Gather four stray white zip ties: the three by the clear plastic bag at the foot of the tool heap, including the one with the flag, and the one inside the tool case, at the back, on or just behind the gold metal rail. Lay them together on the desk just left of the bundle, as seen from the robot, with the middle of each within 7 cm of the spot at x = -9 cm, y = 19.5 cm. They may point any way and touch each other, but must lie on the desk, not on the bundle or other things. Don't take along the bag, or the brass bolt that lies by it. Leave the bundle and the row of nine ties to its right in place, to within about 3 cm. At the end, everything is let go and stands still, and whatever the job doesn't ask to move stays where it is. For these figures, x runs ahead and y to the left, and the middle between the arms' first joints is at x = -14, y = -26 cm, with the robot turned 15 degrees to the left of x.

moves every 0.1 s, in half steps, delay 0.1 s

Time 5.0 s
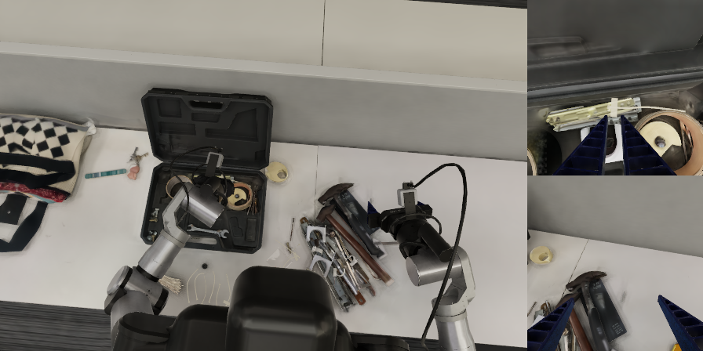C570 R588791337485562577599503517104e606758222 L470832367513582556597500477018e426772274

L498512500500506502500
L500510502500506500500
L500512500500506500500
L498512500500506500500
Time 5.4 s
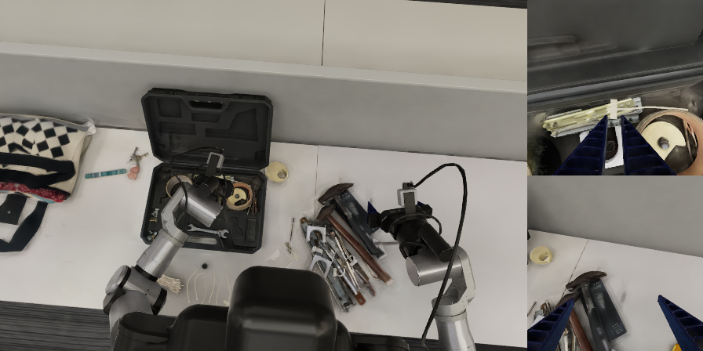C570 R588791337485562577599503517104e606758222 L470834367515582556596500473018e426772274

L500510500
L498510500
L500510498
L500512498
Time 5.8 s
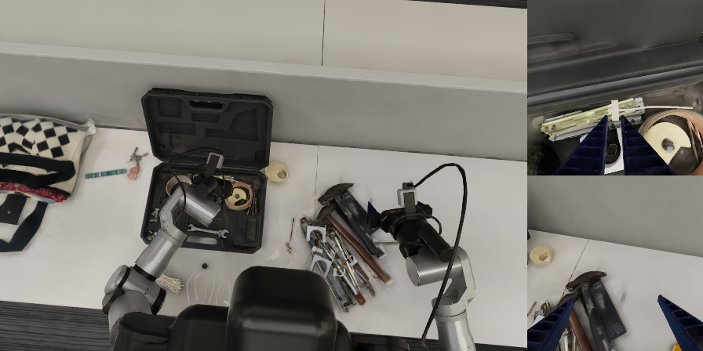C570 R588791337485562577599503517104e606758222 L470835367517581556596500472018e425772274

L500516496498502502500
L500500500500500500500
L500500500
hold
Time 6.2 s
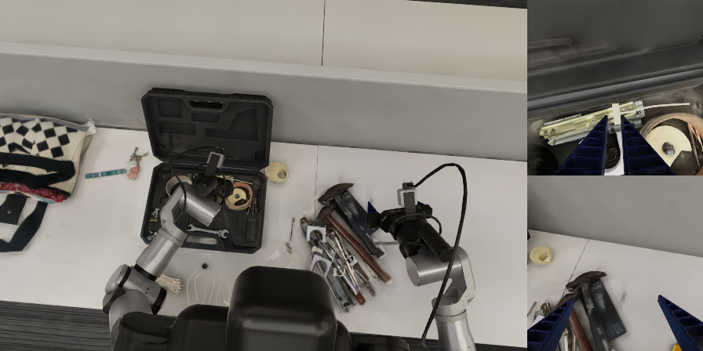C570 R588791337485562577599503517104e606758222 L470835368517581556596500471018e426772275

hold
hold
hold
L500502500500500500482
L500502500500502500482
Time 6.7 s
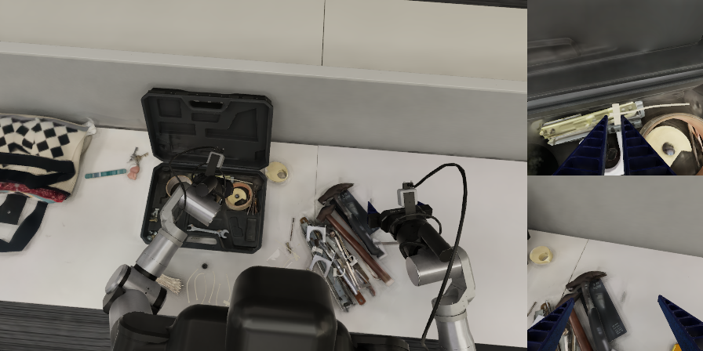C570 R588791337485562577599503517104e606758222 L470835368517581556596500471012e426772275

L498502498500500500488
L498500498500500500488
L498500498500500502488
L498476498
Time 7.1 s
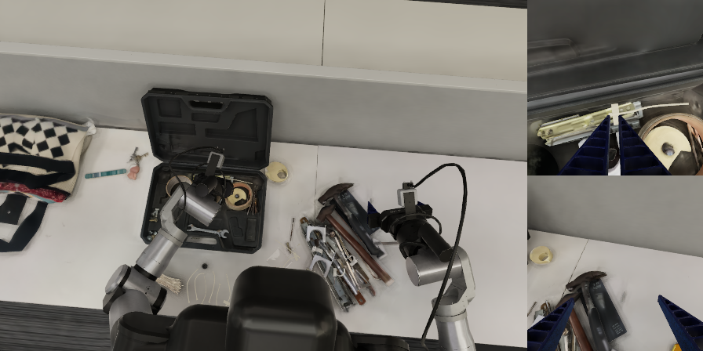C570 R588791337485562577599503517104e606758222 L470835368517581556596500471012e425772274

L498450496
L495418486
L492402473
L495438482
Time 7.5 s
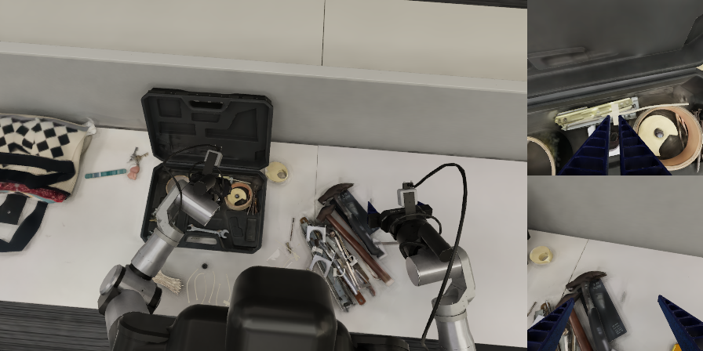C570 R588791337485562577599503517104e606758222 L468822364516582555596500472012e422771274

L502478498
hold
L502496500
L502496500
L502496502
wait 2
L480478480498488498490
L457458458494476496490
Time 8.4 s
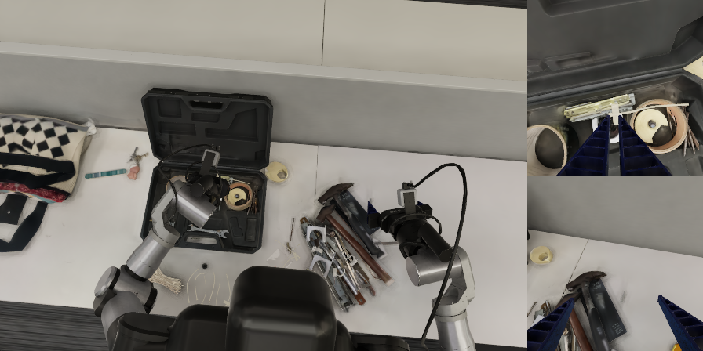C570 R588791337485562577599503517104e606758222 L467818361515582556597499475012e419771273

L450456454494474498490
L455462456496476498490
L470474472498486498490
L466482471496484498490
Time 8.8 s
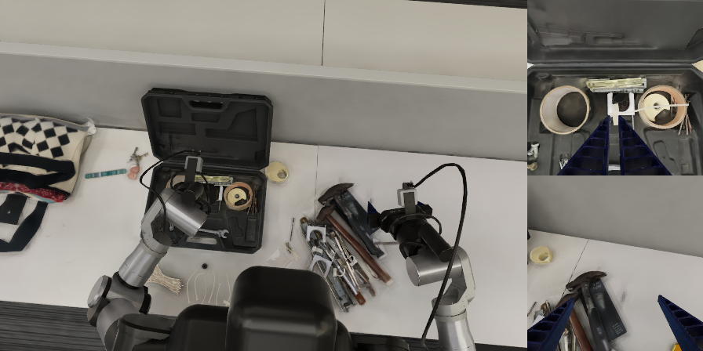C570 R588791337485562577599503517104e606758222 L458810353508583555600496491012e416771268

L457484460494478498490
L451490456494476498490
L447496456494476498490
L445502455494478500490e464492469
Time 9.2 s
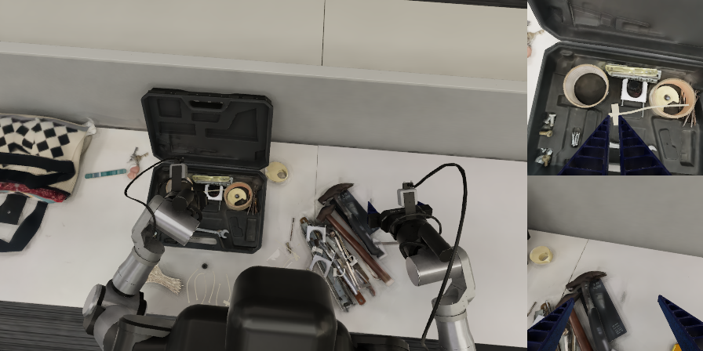C570 R588791337485562577599503517104e606758222 L448808344501586551599494509012e412771263

L445506455496478500490e459488467
L447512456494478500490
L450512454494478498490
L447510456494478498490
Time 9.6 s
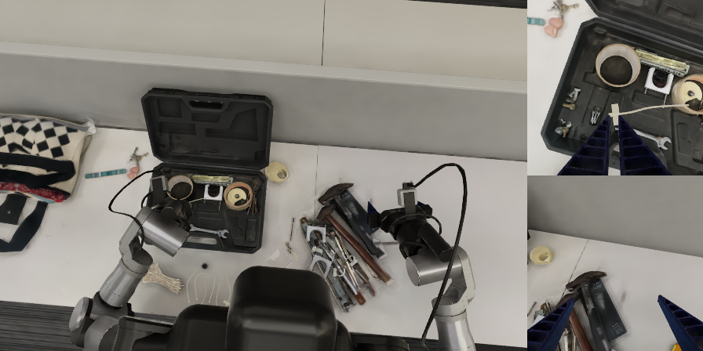C570 R588791337485562577599503517104e606758222 L437810335494588547596493525012e406770256

L446510453494478498490e465482463
L447510456494478498490e459476463
L445510455494478500490
L447510456494478498490
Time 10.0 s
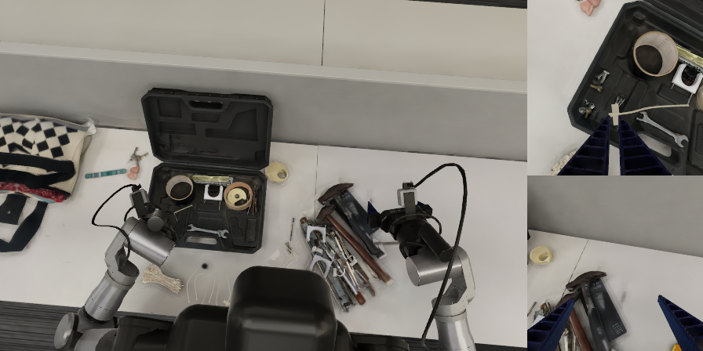C570 R588791337485562577599503517104e606758222 L426812326488590542591493542012e401767247

L448510454494478498490
L448510454494476498490e467472459
L450512452494476498490e463466461
L448510452494478500490
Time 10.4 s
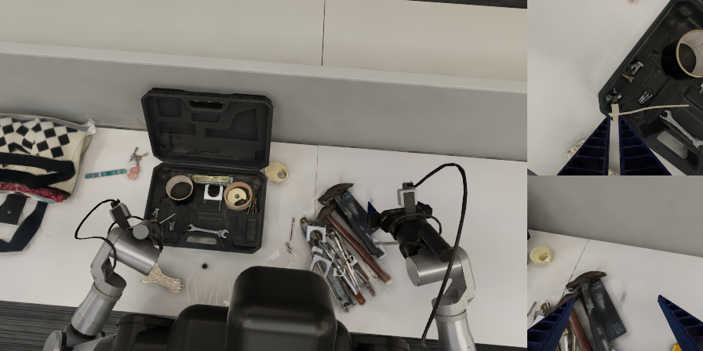C570 R588791337485562577599503517104e606758222 L415814316483592536582493557012e397764238

L454512450494478498490
L454510450494478498490
L456512448494478498490e477466458
L456512446494476498490e475460458
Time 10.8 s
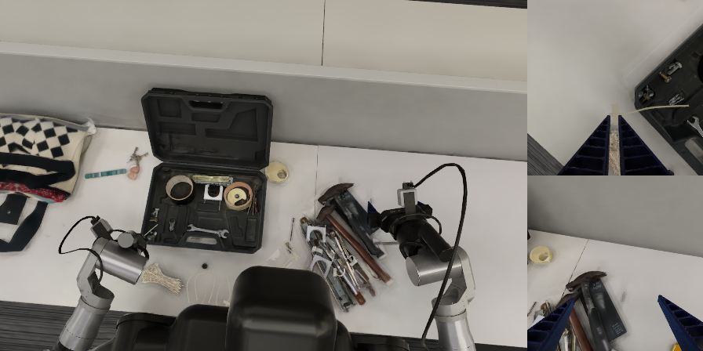C570 R588791337485562577599503517104e606758222 L406816306480594529571494570012e394760229

L454510444492478497490
L456510444494478498490
L456512444494476498490
L458514442494476498490e495470457
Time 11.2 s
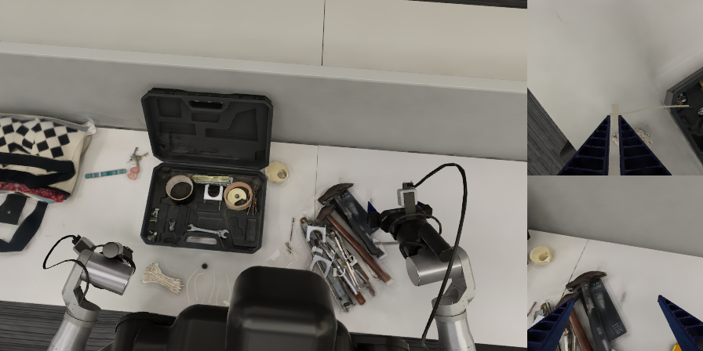C570 R588791337485562577599503517104e606758222 L397819294477595521559496581012e392754220

L458512444494476498490e493466461
L458518442492476499490
L460526447492474497490
L471538462494484498490
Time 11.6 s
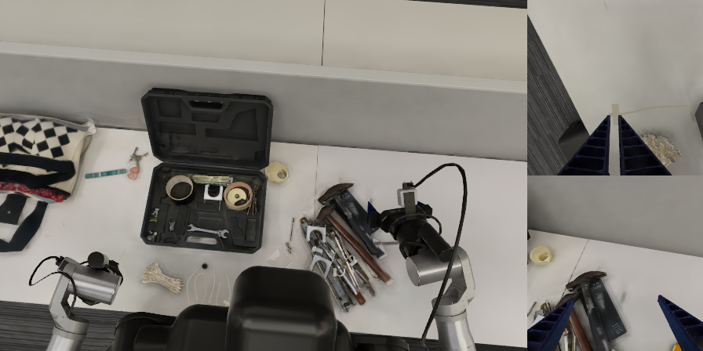C570 R588791337485562577599503517104e606758222 L389822283476596512543499590012e393751213

L482544478498494500490
L493542483
L497524488
L498520494
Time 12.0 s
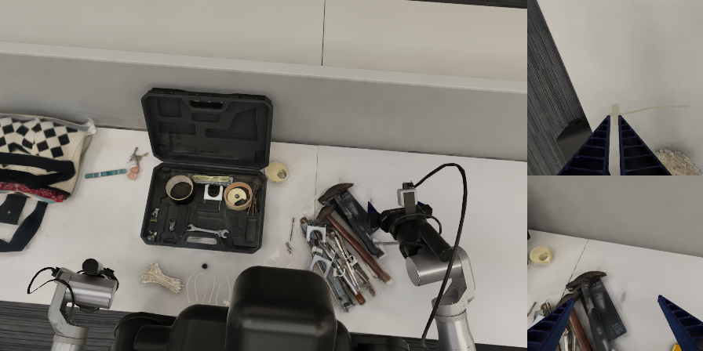C570 R588791337485562577599503517104e606758222 L386829280476597511541500591012e395752210

L500524498
L502524498
L502520500
L500516500
